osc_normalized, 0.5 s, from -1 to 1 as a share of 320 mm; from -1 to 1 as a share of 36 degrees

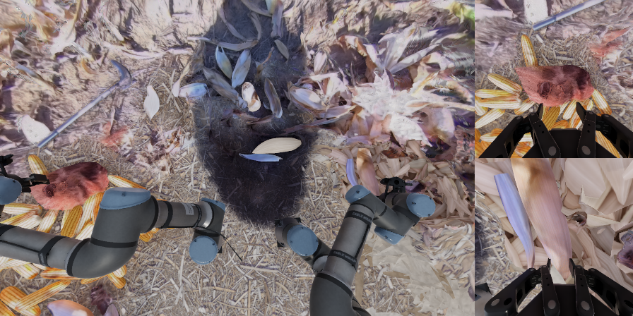R 138 -582 154, 2 -16 -99, -25 -96 15, 42. L 317 860 224, 0 0 -100, 34 -94 0, 74. Camera 214 93 1144, 17 -6 -98, -8 -100 4

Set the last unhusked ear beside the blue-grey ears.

[0.001, 0.001, 0.003, -0.001, -0.003, 0.003, -0.37, 0.000, 0.000, 0.000, 0.000, 0.000, 0.000, -0.70]
